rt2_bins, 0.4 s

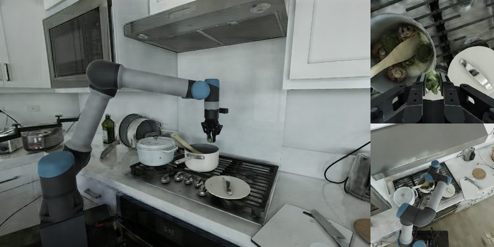R 669 -151 239, 1 1 -100, 9 -100 -1, 22. Camera 53 -831 475, 55 82 -17, 83 -56 -1

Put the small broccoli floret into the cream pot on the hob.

0 128 164 118 127 128 128 189
